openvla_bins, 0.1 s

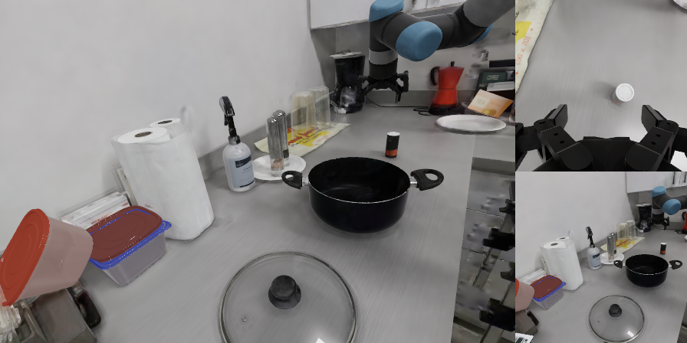R 412 -237 815, 33 59 74, 87 10 -47, 85. Camera 430, -13 -89 -45

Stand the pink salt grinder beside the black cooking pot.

128 128 128 128 128 128 255
